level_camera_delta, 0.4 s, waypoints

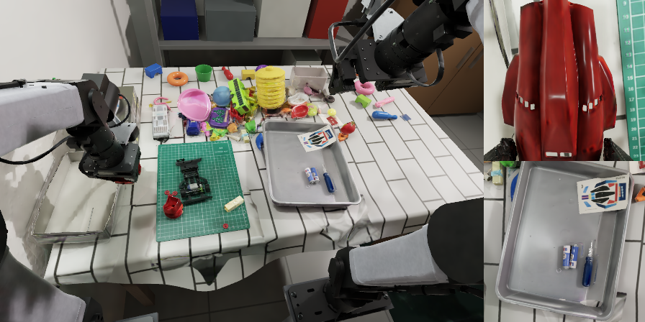R 229 256 402, -8 88 48, 98 -1 19, 94. L -233 490 343, 1 99 16, 100 -1 1, 48. Camera 578, 6 77 64, 100 -7 0

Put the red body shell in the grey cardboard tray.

R500500500 L416524497510505502489
